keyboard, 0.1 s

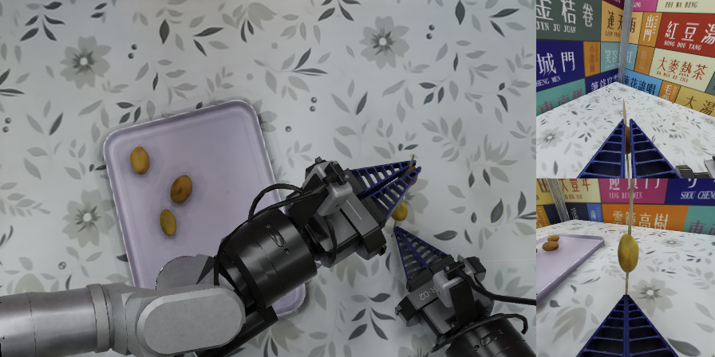R 171 1114 221, -52 20 83, 85 0 53, 2. L 161 943 261, 84 4 55, 55 -15 -82, 8. Camera 1151, 0 97 26, 100 0 0

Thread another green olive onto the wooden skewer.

R> x2 L> d1 f2 w1 x1
